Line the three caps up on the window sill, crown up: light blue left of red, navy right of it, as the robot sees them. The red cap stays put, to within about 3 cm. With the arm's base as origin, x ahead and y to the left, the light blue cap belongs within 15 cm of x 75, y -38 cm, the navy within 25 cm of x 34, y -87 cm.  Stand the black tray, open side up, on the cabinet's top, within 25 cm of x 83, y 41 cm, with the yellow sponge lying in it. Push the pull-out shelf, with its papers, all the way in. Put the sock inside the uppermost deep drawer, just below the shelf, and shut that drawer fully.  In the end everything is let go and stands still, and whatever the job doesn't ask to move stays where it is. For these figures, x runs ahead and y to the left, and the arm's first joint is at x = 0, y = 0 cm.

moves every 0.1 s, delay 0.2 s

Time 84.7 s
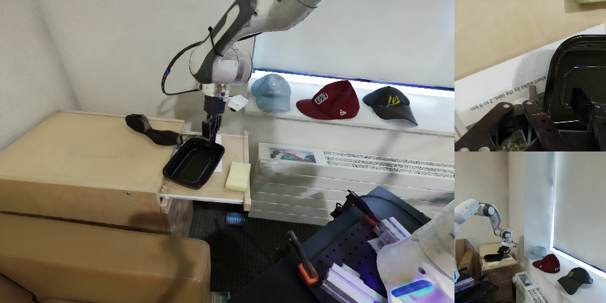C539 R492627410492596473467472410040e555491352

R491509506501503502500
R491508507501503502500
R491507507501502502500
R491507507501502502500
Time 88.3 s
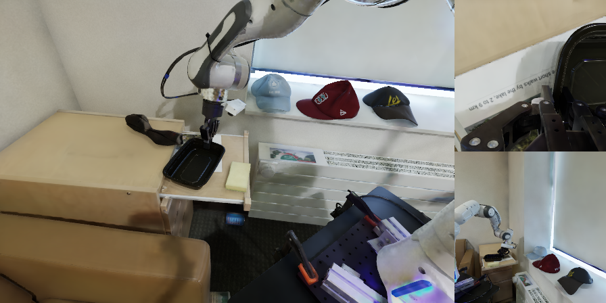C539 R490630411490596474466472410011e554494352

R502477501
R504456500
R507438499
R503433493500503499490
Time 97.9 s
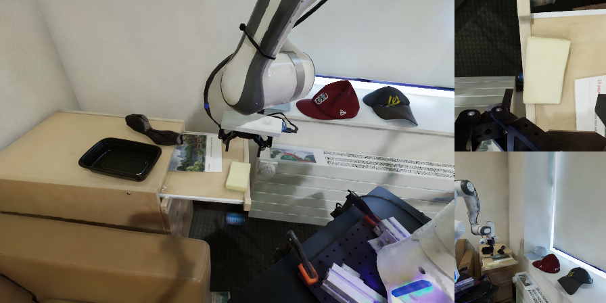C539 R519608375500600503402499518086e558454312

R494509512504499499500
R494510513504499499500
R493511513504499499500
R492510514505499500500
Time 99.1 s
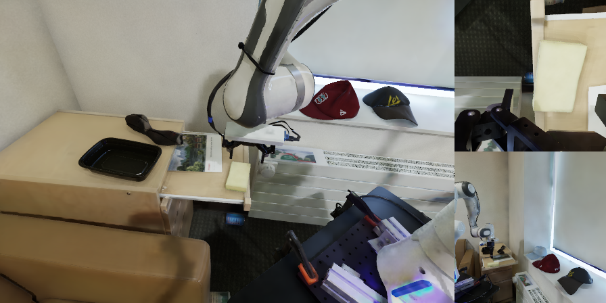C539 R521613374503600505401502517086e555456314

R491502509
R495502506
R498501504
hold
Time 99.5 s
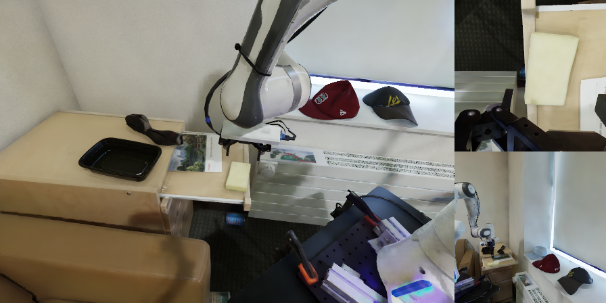C539 R519613377501600507401500516086e554457314

hold
R501499499
R501499499
R501499499
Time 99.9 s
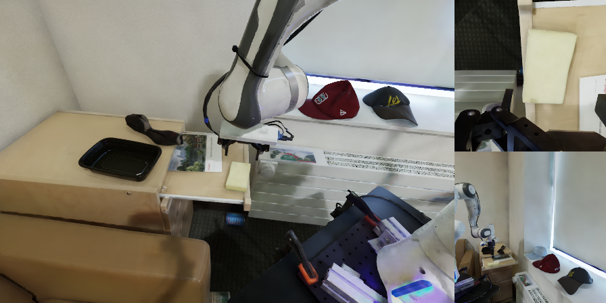C539 R518613378501600507401500517086e553458315

R501498499
R501498499
R501498498
R500498498
R500498498
R500498498
R501498498
R501498498
R501498498
R501498498
R501499498
R501499498
R501500498
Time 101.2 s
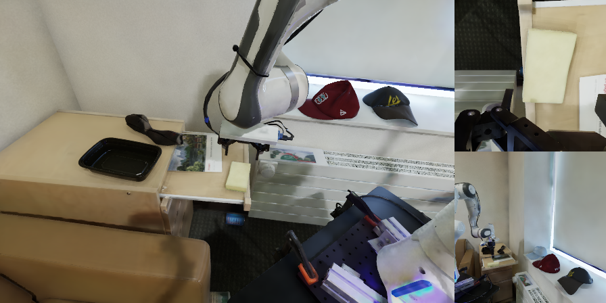C539 R518613378501600507401500517086e553457315

hold
hold
hold
hold
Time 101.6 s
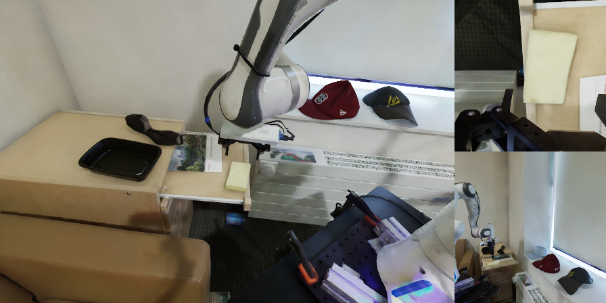C539 R519613377501600507401500517086e554457315

hold
R499508500500501500500
R499516500500502500500
R499527501500503500500
R499537503500504499500
R500534505500504499500
R499536508501503499500
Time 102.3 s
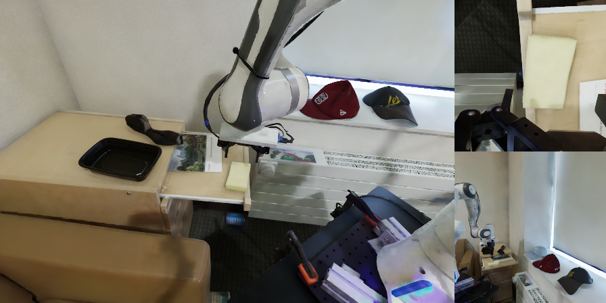C539 R518616375501600506402500518086e552459316

R496535510
R495534511
R495528510
R496526510
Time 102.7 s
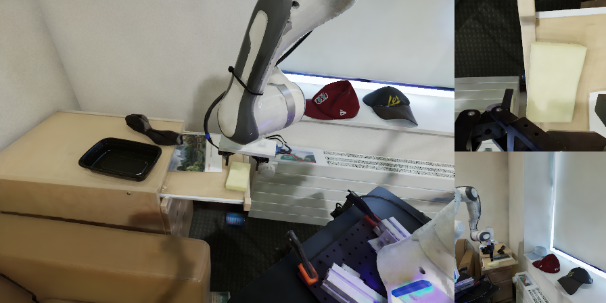C539 R519623375502600506402501520086e549463319

R496524510
R497522510
R497522510
R498521510
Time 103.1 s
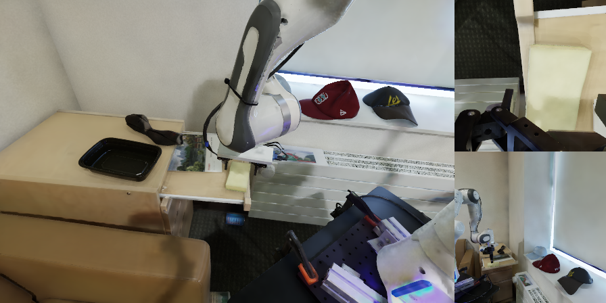C539 R519627375502600507402501521086e546466322

R498521510
R498521509
R498519509
R498516509
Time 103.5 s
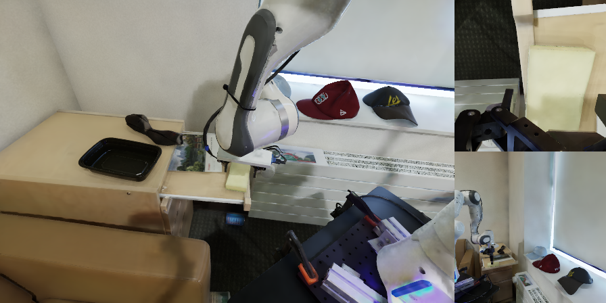C539 R519630375502600507402501521086e545468323

R498513509
R498511508
R498511508
R498510507
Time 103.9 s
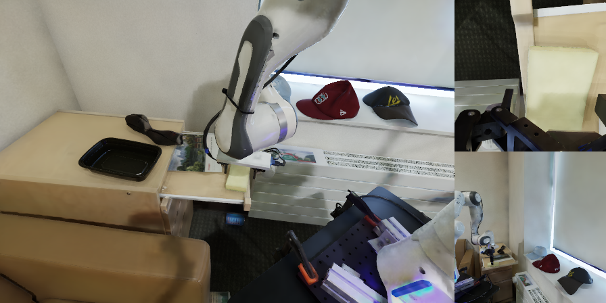C539 R519632376502600507402501521086e544470325

R499508505
R499505503
hold
hold
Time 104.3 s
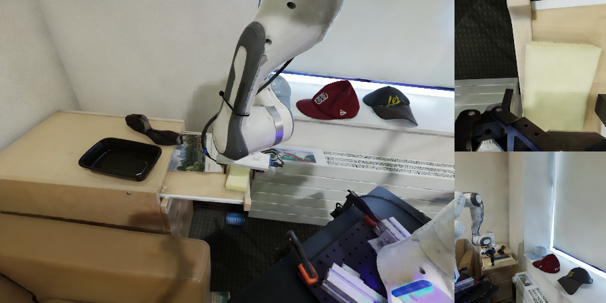C539 R518634378502600507402501521086e543472326

R500497499
R500497499
R501497498
R501497498
R501497498
R501497498
R501497498
R501497498
R501497498
R501497498
R501498498
R502498498
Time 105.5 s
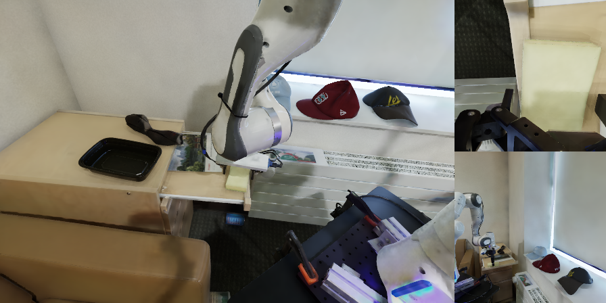C539 R518635378502600507402501521086e543473326

R501499498
hold
hold
hold
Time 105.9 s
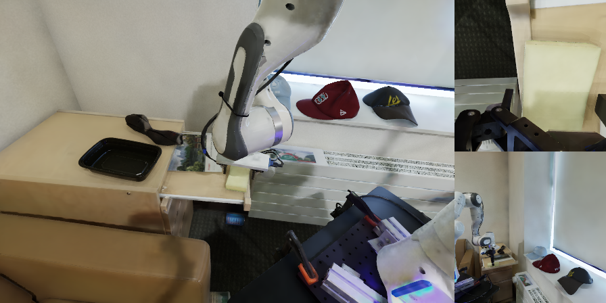C539 R518634378502600507402501521086e543472326

hold
R500501500499501500460
R500501500499501500460
R500501500499501500460
R500501500499500500460
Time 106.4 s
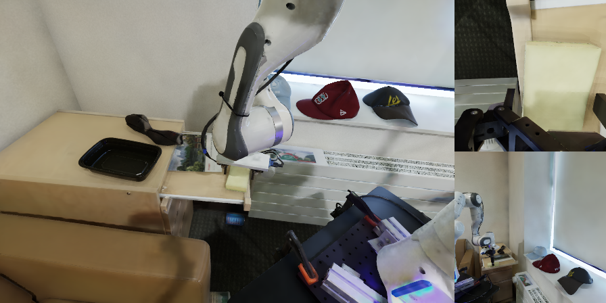C539 R518634378502600507402501521072e543472326

R500501500500500500460
R500501500500500500460
R500501500500500500460
R500501500500500500460
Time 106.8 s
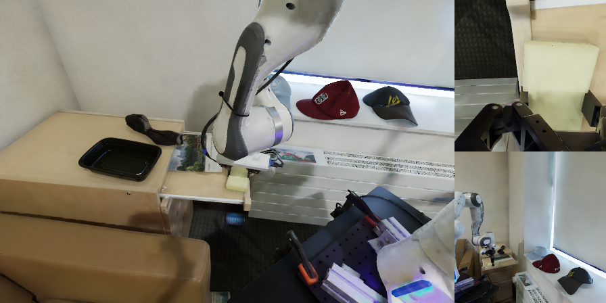C539 R518634378502600507402500521057e543472326

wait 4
R500489501500496500490
R500478501500492500490
R499459500500485500490
R500442500500479500490
R496434499500475499490
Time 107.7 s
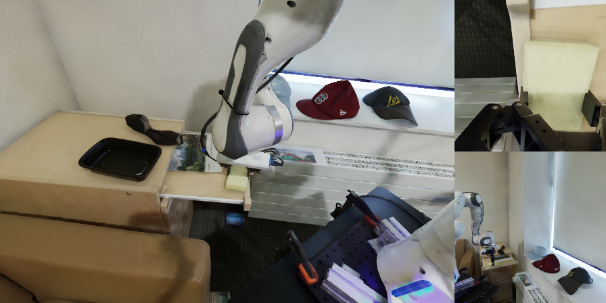C539 R517632378501600507401500516057e545469324

R492432497500473499490
R483440495500472499490
R475451494500472499490
R469465496501473499490
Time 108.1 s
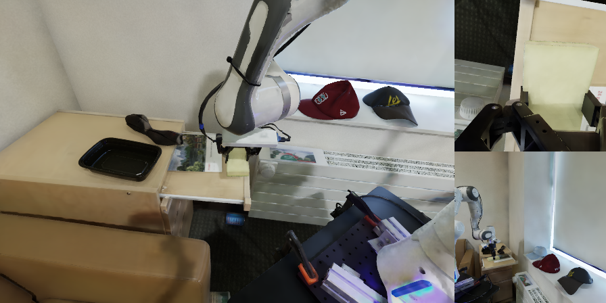C539 R513614379499600507400499491057e553460319

R464476498501475498490
R458487501501477498490
R453494503501478498490
R451499505501479498490
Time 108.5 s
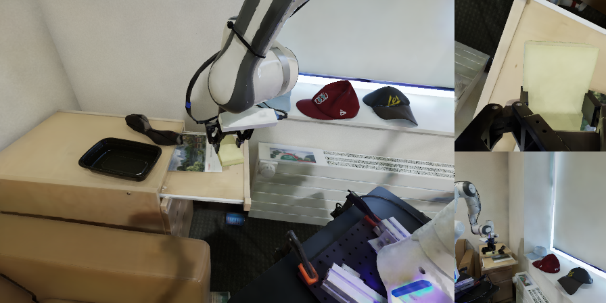C539 R504605377497600506405499468057e557455315

R450504508501480498490
R450507509502480498490
R449509510502480498490
R449509510502480498490
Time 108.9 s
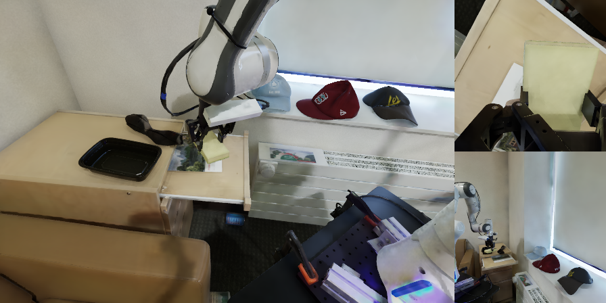C539 R490602376495600505413498450057e554457315

R448509510501480498490
R448509511501480498490
R447509512502480498490
R447509512502481498490
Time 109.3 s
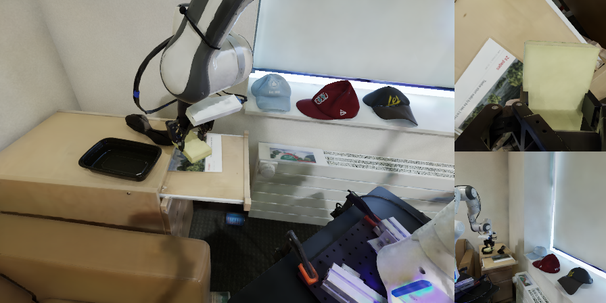C539 R474602376494600504426498433057e548462317

R447510512502481498490
R447510511502481498490
R447510512502480498490
R447510512501480499490
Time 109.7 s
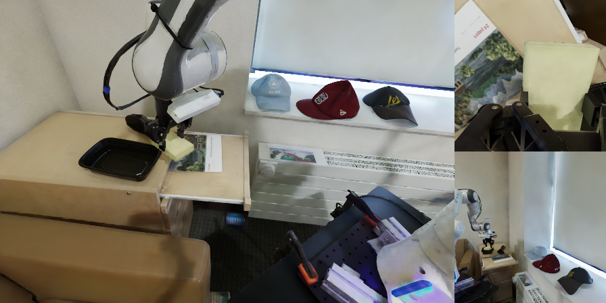C539 R462602377494600504437499422057e544467319

R447510512501481499490
R446510512502481499490
R446510512502481499490
R445513511502480499490
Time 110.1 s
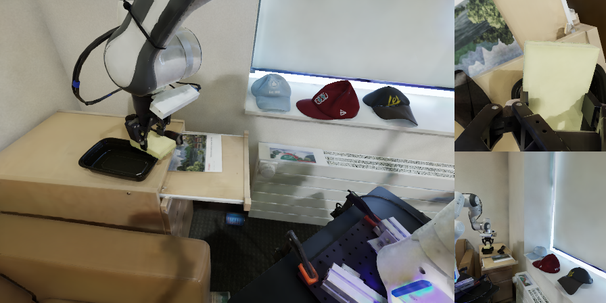C539 R449602377493600502452498412057e538474322

R445516511502479499490
R449526511502481499490
R453534512502483499490
R464543511503488499490
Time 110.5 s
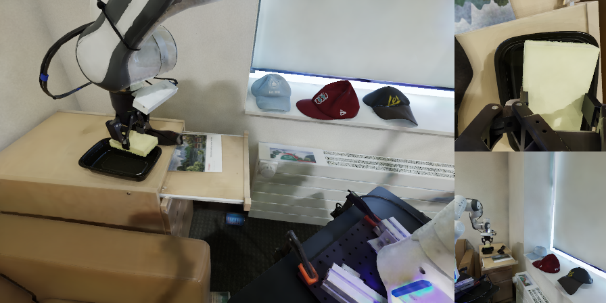C539 R435603377492600500470498405057e533484324

R473546511503492499490
R481543510503496499490
R486532508503497499490
R488525507503498499490
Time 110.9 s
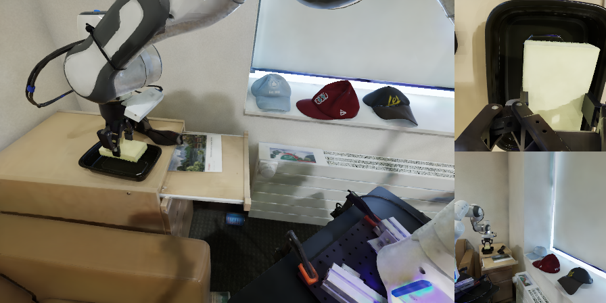C539 R428613378493600499478498403057e529495327

R490520505503498499490
R492519504503498499490
R493519503503498499490
R494519503503497499490
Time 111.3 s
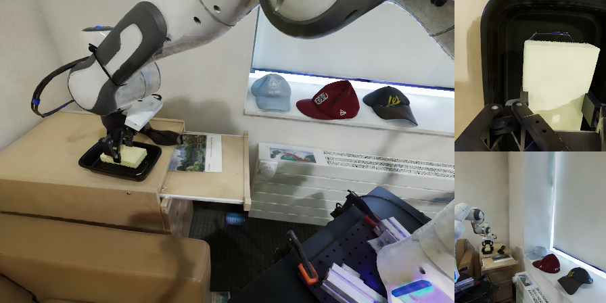C539 R427618379492600499478498403057e527501328

R494519503503497499490
R493519503503498499490
R493518503503498499490
R493515503503498500490
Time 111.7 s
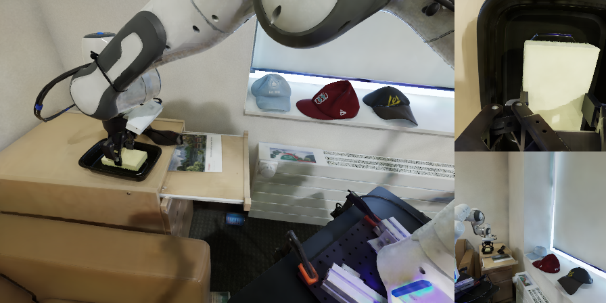C539 R427621379493600499478497402057e526503328

R494512503503498500490
R494510503503498500490
R493508503504498500490
R493508503504498500490
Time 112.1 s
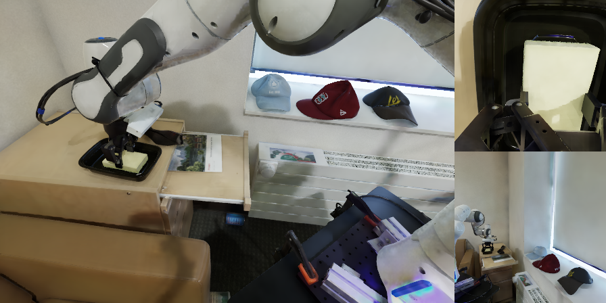C539 R427623379493600499478497402057e526505328

R493508503504498500490
R494508503503498500490
R495507502
R496504502
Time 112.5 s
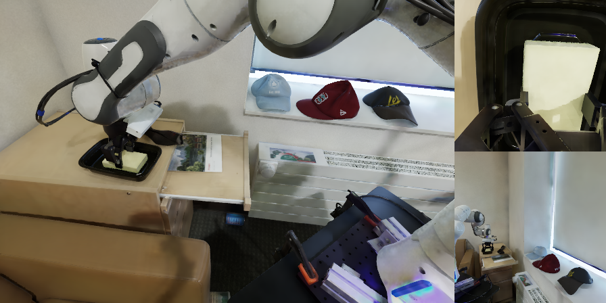C539 R426623379493600500480499402057e526506328

R498501502
R500499502
R501499502
R502499501
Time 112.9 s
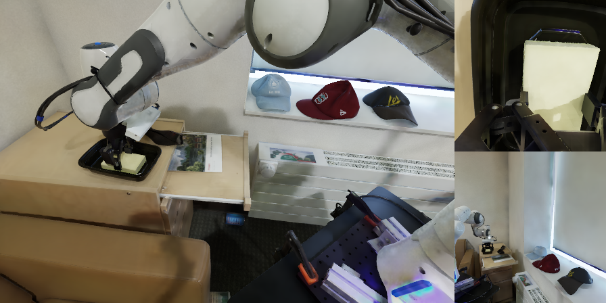C539 R425625380493600501481500402057e525508328

R502499501
R502500501
hold
hold
hold
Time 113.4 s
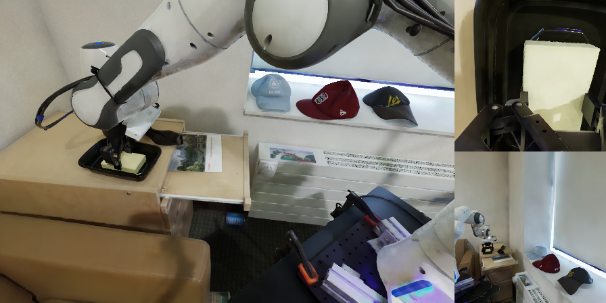C539 R425625380493600502481500402057e525508328

hold
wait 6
R501499499500500500520
R501498499500500500520
R501498499500500500520
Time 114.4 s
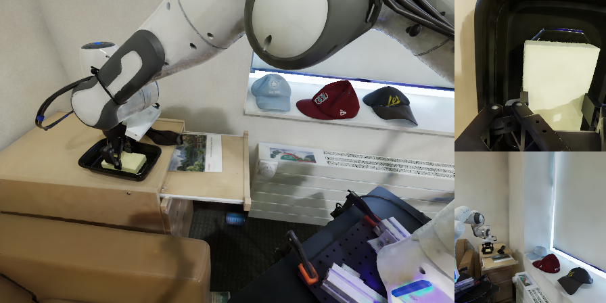C539 R425625380493600502480501402057e525508328

R502497499500500500512
R504487499
R506476498
R512457498
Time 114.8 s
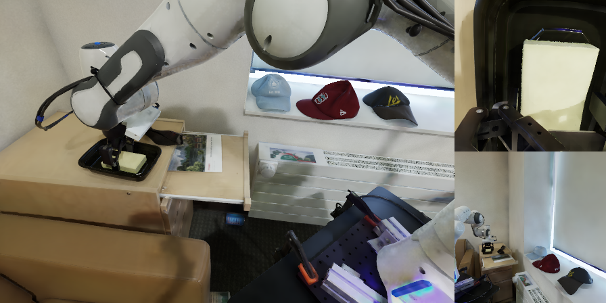C539 R425625380493600502480501402076e525507328

R520441497
R534443497497505497500
R547451496494509494500
R558469496491513492500
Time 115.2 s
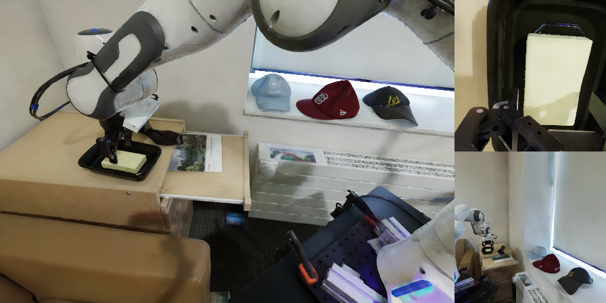C539 R425614381492600504479502402076e527500327

R561484496489514492500
R562494495489515492500
R560499495489515492500
R558499494489515492500
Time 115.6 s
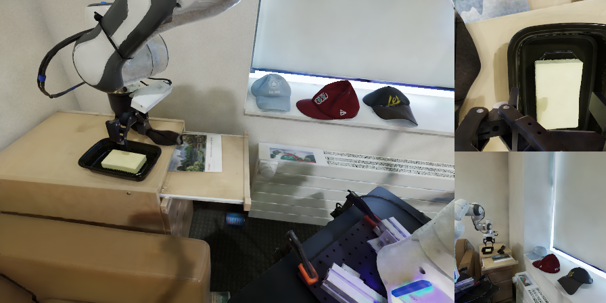C539 R440607384499600498466498406076e532490328

R556498493489515493500
R555496493489515493500
R554495493489516493500
R554494494489516493500
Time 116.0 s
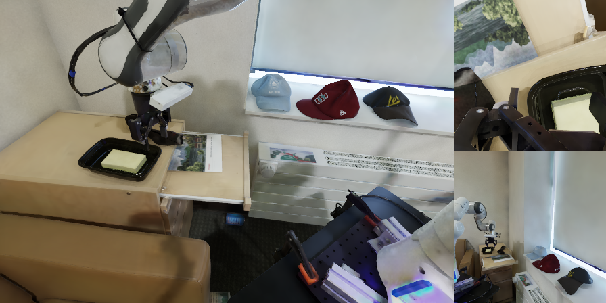C539 R455610385506599489452493413076e536485330

R553494494489516494500
R552494493489515494500
R552494493489515494500
R551494493490515496500
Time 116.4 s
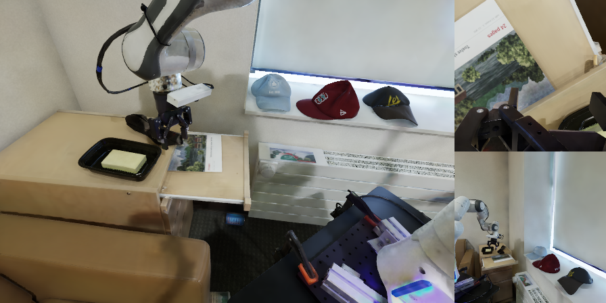C539 R472611387511597478436490423076e540482333

R549494493490516498500
R549494492491516505500
R549494492492516511500
R549494493493516515500
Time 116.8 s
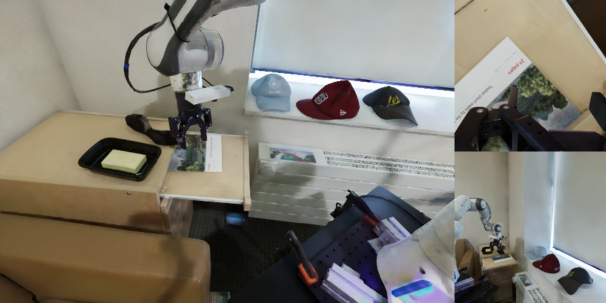C539 R484612388511595470426488434076e545479336

R549493493494515518500
R548492491495515519500
R546492491496514520500
R545492491497514520500
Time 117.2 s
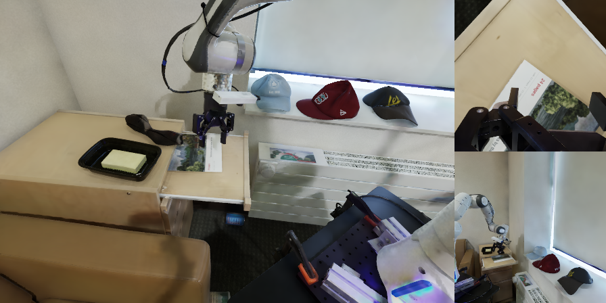C539 R499614391492593465418474450076e555473339

R544492492497514519500
R543492493497514519500
R542492494498514519500
R540495495498515520500
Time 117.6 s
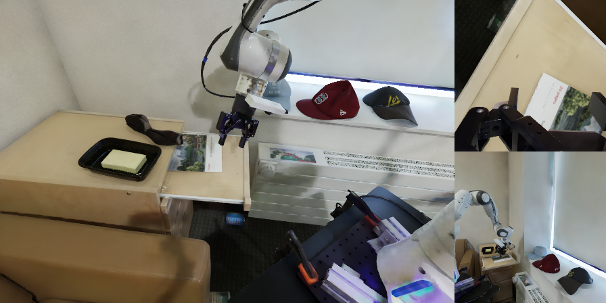C539 R514615391470588464416458465076e567469342

R539497497498516520500
R537503497498516521500
R533507498498517521500
R527516498501516519500
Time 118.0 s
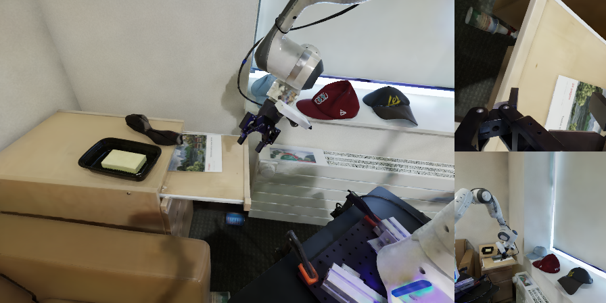C539 R528616392449580469420442482076e578468346

R522524499503516517500
R514532499505515514500
R508538499507515512500
R503540500507514510500
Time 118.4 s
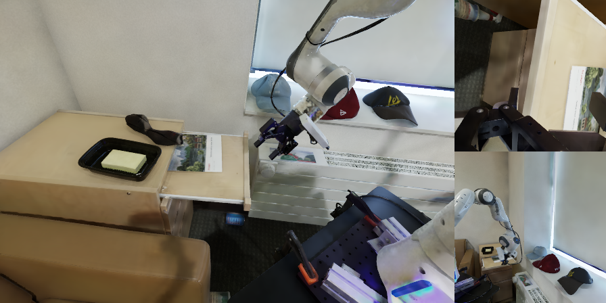C539 R539622392432571480428431496076e588471351

R499537500507511508500
R497531502506509506500
R495520506505506505500
R493515509505505504500
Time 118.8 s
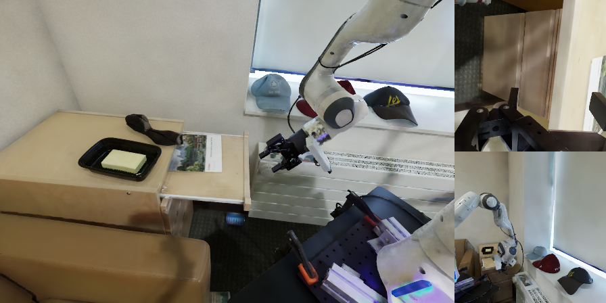C539 R542634390426566493433426502076e593479357

R493512511505505504500
R493511510505505504500
R494511509505504503500
R495511508505504503500
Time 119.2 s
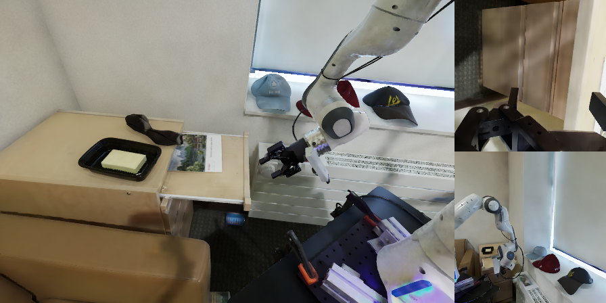C539 R542639390424565497435424504076e596484360

R495510508505504503500
R494510508505504503500
R494509508504503503500
R494506508504502503500
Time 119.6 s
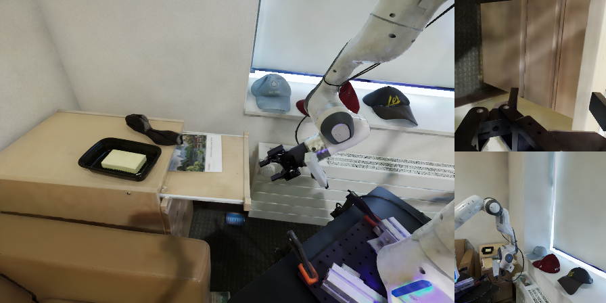C539 R543642390423564501436423505076e597487361

R493503508504502502500
R492500508504501502500
R492498508503501502500
R492498508503501502500
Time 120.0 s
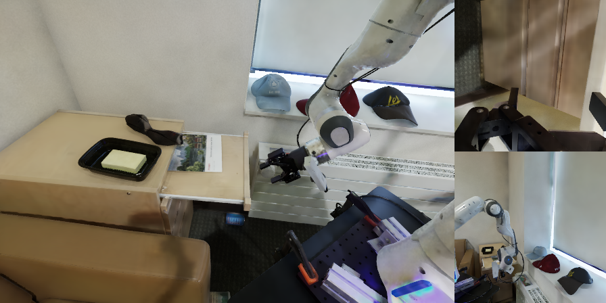C539 R543644390423563503437423506076e598489362

R493498508503501502500
R494499506503501502500
R497500504
R499501501
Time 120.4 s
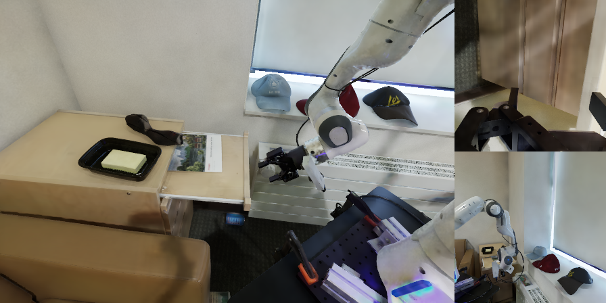C539 R541643392422562504438422505076e599489362

hold
hold
hold
hold
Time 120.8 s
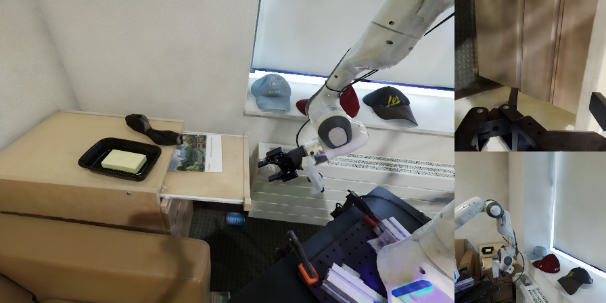C539 R541644392421561505439421504076e600490363

hold
R493500500500499500466
R487500501500499501466
R480500501500500502470
R477501501500500502480
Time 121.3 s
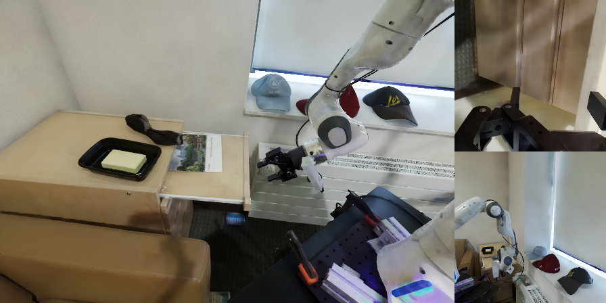C539 R540643393421561505439421504063e599490363

R476503500500499502490
R476504500500499502500
R473505501500499504500
R470505501500499506500
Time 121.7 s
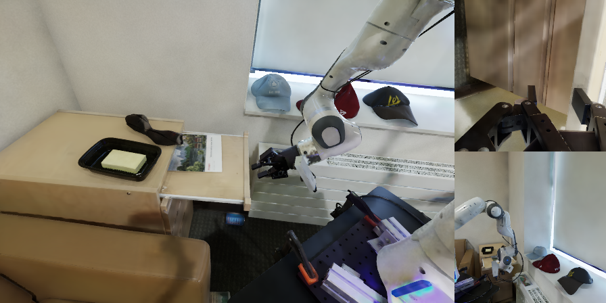C539 R533643393419558506442419504042e598491363

R462505502500499509500
R454504502500499513500
R448504502501499515500
R445504502501499517500
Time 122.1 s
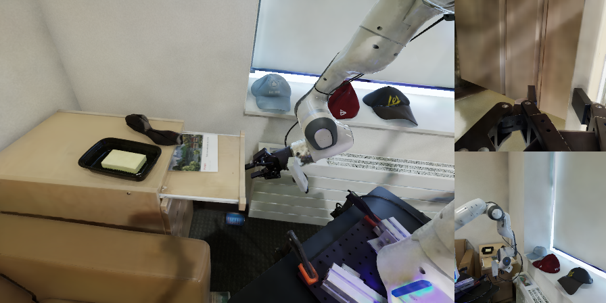C539 R526644394416554506446416504042e597496365

R444504503501499517500
R445504502501499517500
R445504502501499517500
R445504502501499517500
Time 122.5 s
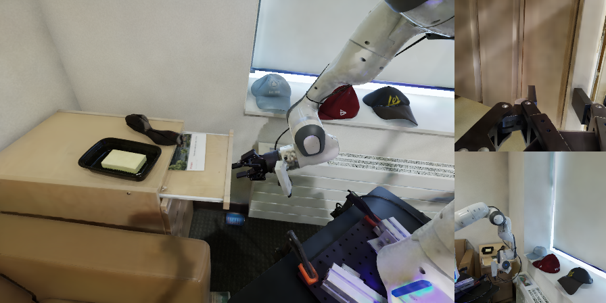C539 R512644395409541506459409503042e597504367

R445504502501499517500
R446504502501499517500
R446504502501499517500
R446505502501499517500
